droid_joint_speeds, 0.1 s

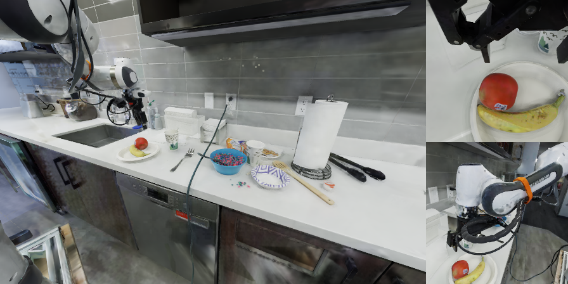R joints 24 20 19 -100 -12 123 53, 507 430 145, 9 1 -100, -11 -99 -2, 88. Camera 165 -393 402, 70 59 -40, 65 -76 1

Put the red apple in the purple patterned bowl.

[0.07, 0.22, -0.01, 0.04, 0.02, 0.06, 0.24, 0.01]
